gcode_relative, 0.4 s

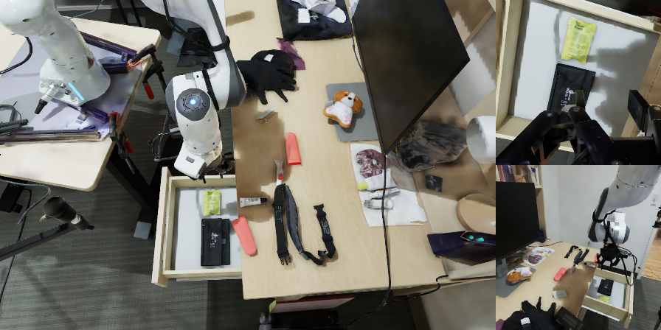R 468 -244 63, 2 -1 -100, 89 46 1, 46. Camera 638 -613 919, -8 44 -89, 98 18 0

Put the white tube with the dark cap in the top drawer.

G91 G1 X40.5 Y-9.6 Z3.2 A0.0 B-0.2 C22.2 S46.4
